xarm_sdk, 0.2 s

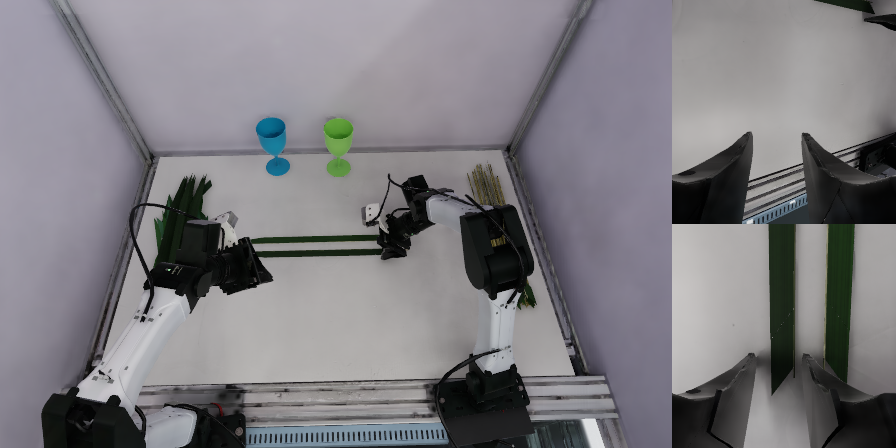R 393 -170 24, 7 66 -74, 99 -13 -2, 35. L 274 142 177, 45 -48 -75, -6 -86 51, 36. Camera -132 26 985, 54 -7 -84, -14 -99 -1
right.set_servo_cartesian([392.7, -170.0, 23.9, -178.7, -41.9, 81.8])
right.set_gripper_position(334)
left.set_servo_cartesian([274.5, 141.6, 177.1, 146.1, -24.8, 11.6])
left.set_gripper_position(337)

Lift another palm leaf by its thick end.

right.set_servo_cartesian([391.2, -172.7, 15.3, -177.6, -41.5, 80.6])
right.set_gripper_position(345)
left.set_servo_cartesian([274.5, 141.6, 177.2, 146.1, -24.8, 11.6])
left.set_gripper_position(336)
